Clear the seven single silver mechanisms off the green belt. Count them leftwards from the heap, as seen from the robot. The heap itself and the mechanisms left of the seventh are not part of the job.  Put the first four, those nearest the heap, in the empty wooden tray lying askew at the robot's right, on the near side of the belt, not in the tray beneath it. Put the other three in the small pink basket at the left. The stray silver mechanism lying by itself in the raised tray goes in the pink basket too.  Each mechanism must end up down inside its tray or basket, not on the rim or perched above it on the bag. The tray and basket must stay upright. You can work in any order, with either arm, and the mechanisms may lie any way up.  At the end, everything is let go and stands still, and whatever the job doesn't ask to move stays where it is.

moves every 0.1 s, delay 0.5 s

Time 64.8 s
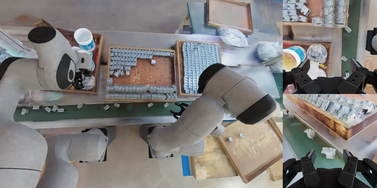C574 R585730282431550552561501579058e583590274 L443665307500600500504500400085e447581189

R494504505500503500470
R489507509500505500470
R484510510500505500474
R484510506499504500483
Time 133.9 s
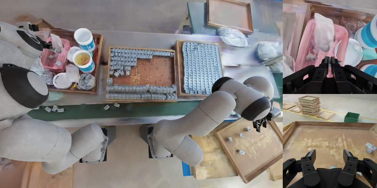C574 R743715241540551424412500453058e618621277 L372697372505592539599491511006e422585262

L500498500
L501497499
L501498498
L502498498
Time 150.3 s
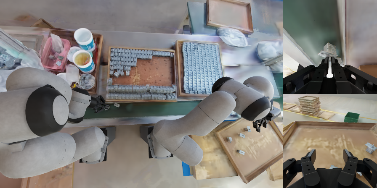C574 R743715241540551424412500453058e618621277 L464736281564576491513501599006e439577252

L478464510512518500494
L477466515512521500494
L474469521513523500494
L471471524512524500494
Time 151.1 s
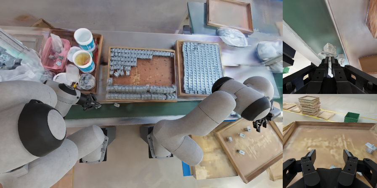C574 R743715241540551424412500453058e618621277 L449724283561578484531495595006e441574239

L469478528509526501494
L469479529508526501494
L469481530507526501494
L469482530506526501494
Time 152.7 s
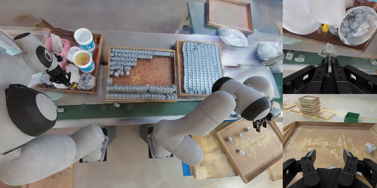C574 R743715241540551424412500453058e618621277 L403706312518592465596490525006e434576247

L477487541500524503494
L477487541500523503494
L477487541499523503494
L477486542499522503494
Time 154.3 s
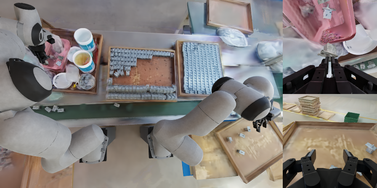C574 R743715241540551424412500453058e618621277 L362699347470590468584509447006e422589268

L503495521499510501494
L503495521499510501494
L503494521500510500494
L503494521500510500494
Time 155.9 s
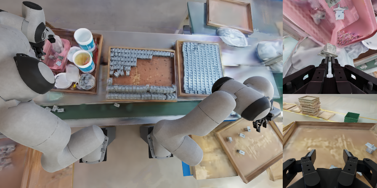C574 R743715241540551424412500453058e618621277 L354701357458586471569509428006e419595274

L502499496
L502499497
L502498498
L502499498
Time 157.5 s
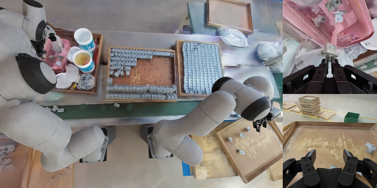C574 R743715241540551424412500453058e618621277 L356700359458586471568508427006e420594275

L499530501
L499532502
L497541504
L495546506
L493547506502500502494
L492546507502500503494
L492539507502500503494
L492533508502501504494
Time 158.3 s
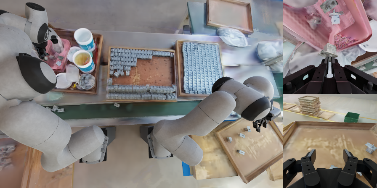C574 R743715241540551424412500453058e618621277 L358705357459587470568507427006e420595275

L492524508502501504494
L492518509502501504494
L493512509501501504514
L493508509501501504514
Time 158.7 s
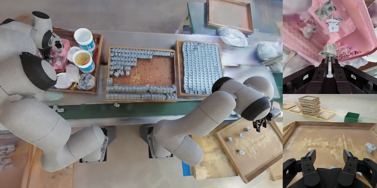C574 R743715241540551424412500453058e618621277 L358717356461587470568506427006e418599279

L493506509501501504513
L493506509501501504500
L493506509501501504500
L493506509501501504500
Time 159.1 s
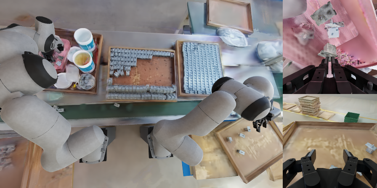C574 R743715241540551424412500453058e618621277 L358723356461587471568506427007e417602281

L494506509501500503500
L495506507
L496504506
L497502503
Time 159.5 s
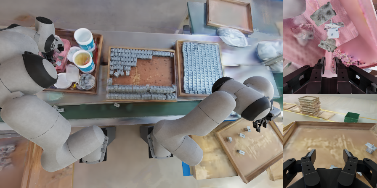C574 R743715241540551424412500453058e618621277 L358723356461587471568506427020e417602281

L498500502
L500485500
L500471499
L501459498
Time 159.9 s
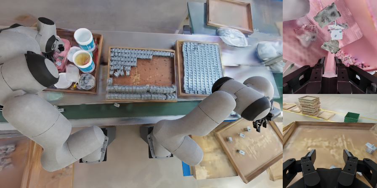C574 R743715241540551424412500453058e618621277 L357724358459586471568508427020e417603282

L503450495
L505439492498501499537
L508432490498501498537
L510448489498500497534
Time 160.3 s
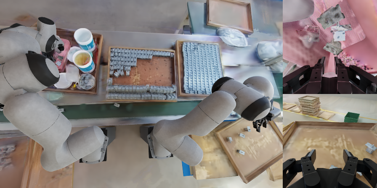C574 R743715241540551424412500453058e618621277 L356724359458586472568509427020e417604283

L511467488498500496525
L512486488497500495516
L512498487497500495507
L512501487497500495500
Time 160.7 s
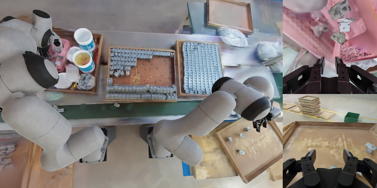C574 R743715241540551424412500453058e618621277 L354712361455585474567513427029e418600280

L512501488497500495500
L510499490498500496500
L507496492499500497500
L504495495
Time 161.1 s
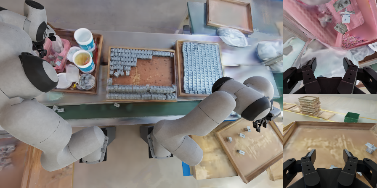C574 R743715241540551424412500453058e618621277 L353701361454585474567514427058e421596276

L501495496
L499497498
hold
L499502500
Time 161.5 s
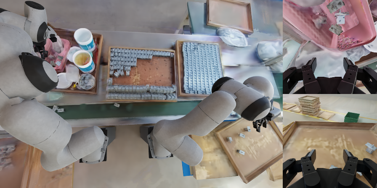C574 R743715241540551424412500453058e618621277 L356702359458586472568510427058e421595276

L499502501
L500502502
L500502502
L499501502
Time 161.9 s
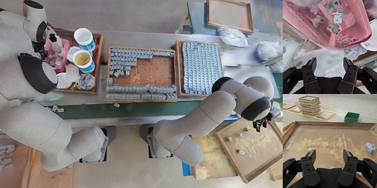C574 R743715241540551424412500453058e618621277 L356701358458586472568509427058e421594275

L499501502
L499501502
L499501502
L508496499501507503500
L517491496501514505500
L525487491502521507500
L532482487502524509500
L536481482503526509500
L538481479503526509500
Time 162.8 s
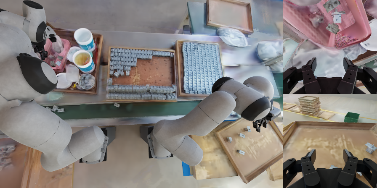C574 R743715241540551424412500453058e618621277 L357701358459587472568509427058e422593274

L540483477504526509500
L541485476505525508500
L543486475505525507500
L544487475506525506500
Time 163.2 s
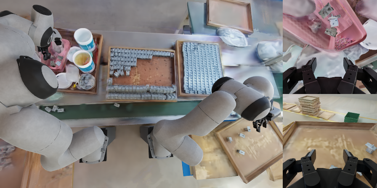C574 R743715241540551424412500453058e618621277 L363699358450585482553513416058e425589269

L544488474506525506500
L545488474506524506500
L545489473505524505500
L545489473505524505500
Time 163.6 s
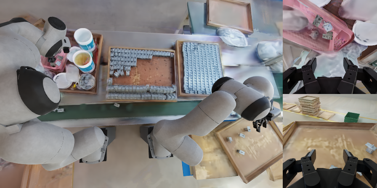C574 R743715241540551424412500453058e618621277 L374696355442581499528519406058e432581259

L544489472505524505500
L544488472504524505500
L544489471504524505500
L544488472504524504500
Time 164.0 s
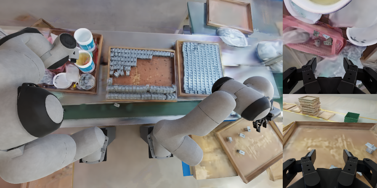C574 R743715241540551424412500453058e618621277 L386694349440578517502523403058e438576247

L543489472503524504500
L543489472503524504500
L543490472502524504500
L543491473502523504500
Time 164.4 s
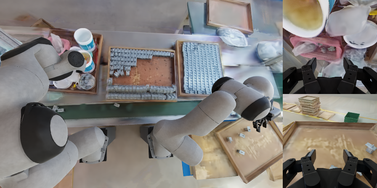C574 R743715241540551424412500453058e618621277 L399693343444575534477526406058e443573236

L543492473502523503500
L543493474502522503500
L543493474501522503500
L543494474500521502500
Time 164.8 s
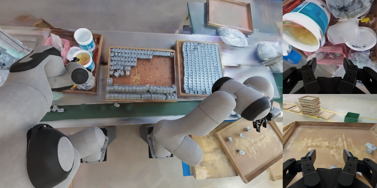C574 R743715241540551424412500453058e618621277 L411692336452573548453525415058e448572225

L542494474500521502500
L542495474499521502500
L541496474498521502500
L541497474498521502500
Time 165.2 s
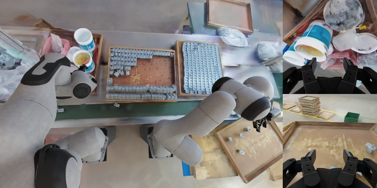C574 R743715241540551424412500453058e618621277 L424692329463572558434523429058e452573216

L540497473497520502500
L540498473497520502500e525512474
L539499472496519503500
L536500471496517503500
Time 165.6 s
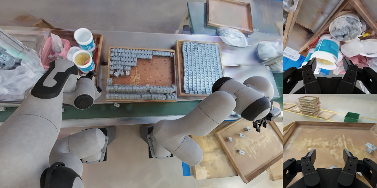C574 R743715241540551424412500453058e618621277 L437692322475574563420521443058e455575207

L533500470495515503500
L531501468494515503500
L528501467493514504500
L527502466493513505500
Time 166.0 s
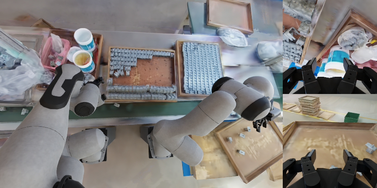C574 R743715241540551424412500453058e618621277 L450692315488577563410518460058e458577201

L525503465493512506500
L525503466492512507500e520519477
L523505466492511508500e514516480
L524507468492511508500
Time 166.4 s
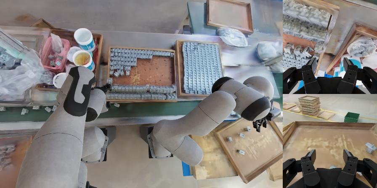C574 R743715241540551424412500453058e618621277 L462694306497581559404514476058e467581197

L525511470492510507500
L524515471491509507500
L520522474490507506500e498492513
L517527478490505505500e494484527
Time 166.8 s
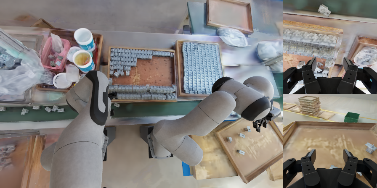C574 R743715241540551424412500453058e618621277 L470697297501586552401509487058e475585192

L516533484490503502500
L516536491491502499500
L513529497492501497500
L510527502493499496500
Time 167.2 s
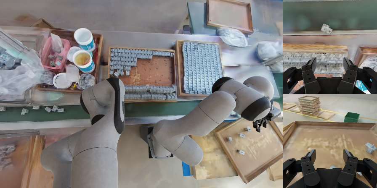C574 R743715241540551424412500453058e618621277 L477703285499591542400500497058e478588190

L510523506494498496500
L509521507496498496500
L509518507497498496500
L509515508498499496500
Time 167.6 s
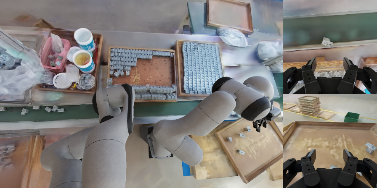C574 R743715241540551424412500453058e618621277 L480712279495594535400495500058e479585196

L509512508498499496500
L509510508499499497500
L509509509499500497500
L508509509e488494531
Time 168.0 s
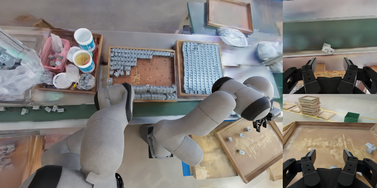C574 R743715241540551424412500453058e618621277 L480719279495595530400496498058e477580210

L508508509500500497500
L507505508
L507502508
L506499507
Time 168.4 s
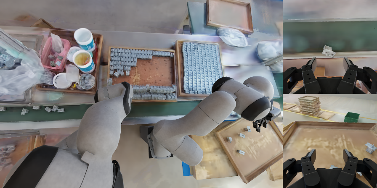C574 R743715241540551424412500453058e618621277 L480723280496596528400498495058e475578218

L506499507
L505498507
L504498507
L504499506
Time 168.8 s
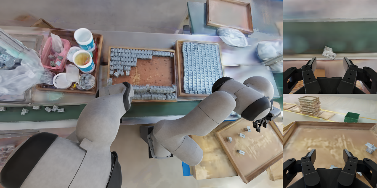C574 R743715241540551424412500453058e618621277 L481726280497596527400498495058e474577224

L503499504
L502500502
hold
hold
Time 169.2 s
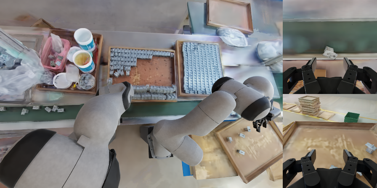C574 R743715241540551424412500453058e618621277 L481726281498596527400499495058e472577225

hold
hold
hold
L499509502502502501470
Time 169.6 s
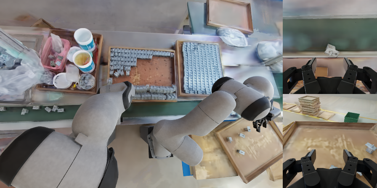C574 R743715241540551424412500453058e618621277 L482725282499596528400500495058e472577226

L499516504503504501470
L499520504503505500474
L499520501501505499483
L499518499499503499493
L499516497498502499500
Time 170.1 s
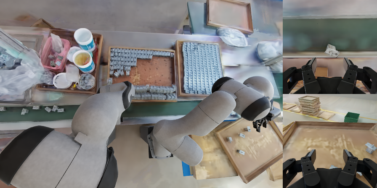C574 R743715241540551424412500453058e618621277 L482725282499596527400501495058e471577227

L500513496
L499511495497500499500e500504519
L498509494e515505510
L497511496e527508507
